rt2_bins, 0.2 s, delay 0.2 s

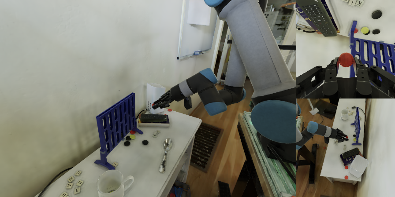R 515 -86 187, 79 5 -61, -13 99 -9, 30. Camera 323 548 525, 32 -85 -42, -93 -36 1

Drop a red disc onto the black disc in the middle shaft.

0 140 157 147 132 105 121 255
